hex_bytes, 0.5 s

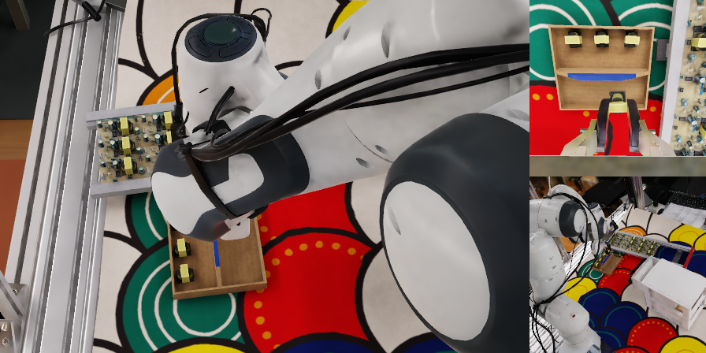R -35 789 468, -1 100 4, -16 -4 99, 17. Camera 892, 2 84 54, 100 -2 0

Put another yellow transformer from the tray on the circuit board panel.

5F7B1082777C7FB7E9DD6
